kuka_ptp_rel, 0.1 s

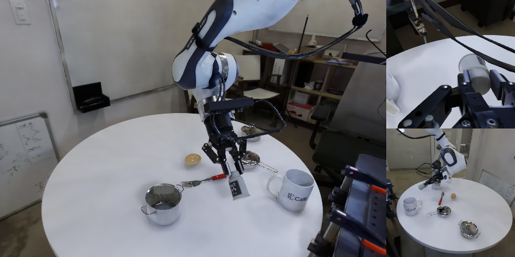R joints 19 55 -25 -95 39 88 6, 444 81 133, -70 42 -58, 53 85 -2, 31. Camera 245 531 513, 54 -70 -47, -78 -63 5

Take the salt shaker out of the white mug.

PTP_REL {A1 -0.37, A2 2.11, A3 0.25, A4 2.09, A5 0.29, A6 0.33, A7 0.11}
GRIP(0.4)
